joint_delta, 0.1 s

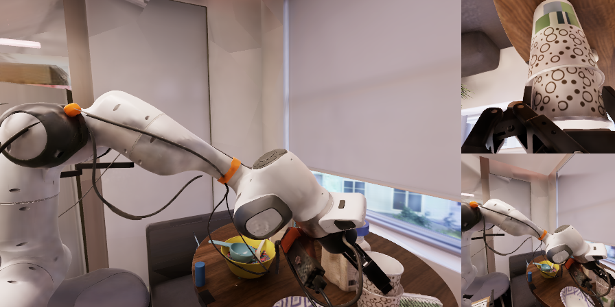R joints -11 7 -12 -119 15 167 -13, 659 -286 129, 63 -20 -75, 36 93 5, 74. Camera 203 -564 437, 42 90 -10, 90 -43 -2

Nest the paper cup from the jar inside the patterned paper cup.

R492504509499525518464513
